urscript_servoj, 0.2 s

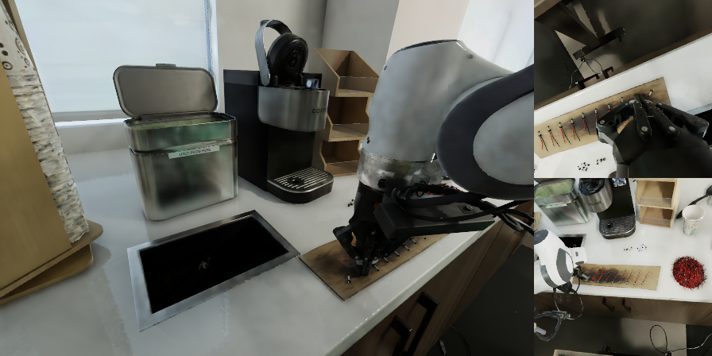R joints 17 2 3 -148 -1 151 46, 416 158 19, 0 0 -100, 43 90 0, 5. Camera 262 484 331, 74 -53 -42, -56 -83 4
servoj([0.3007, 0.0434, 0.0566, -2.5824, -0.0188, 2.6343, 0.8052])
rq_move(241)

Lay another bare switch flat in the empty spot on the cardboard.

servoj([0.3052, 0.0393, 0.0505, -2.5839, -0.0213, 2.6326, 0.8174])
rq_move(248)
